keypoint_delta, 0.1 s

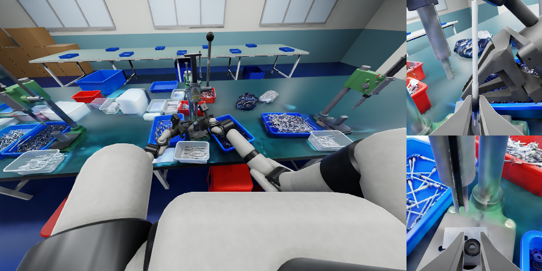R -31 451 565, -56 42 71, 79 0 62, 14. L -78 420 509, 78 -3 62, 61 24 -76, 6. Base. Camera 574, -1 72 69, 100 1 0

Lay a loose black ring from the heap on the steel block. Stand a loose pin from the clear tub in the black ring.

R499502501503500503496501497 L500500500497499503503501497 B500500500
